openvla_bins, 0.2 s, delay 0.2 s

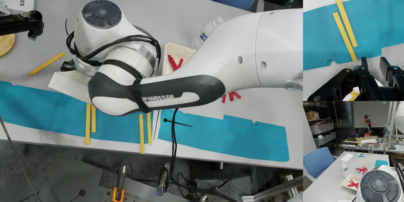R -197 -40 783, -32 34 88, -91 -37 -19, 27. Camera 865, 31 -36 -88

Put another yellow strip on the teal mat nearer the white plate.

116 110 132 122 135 143 77
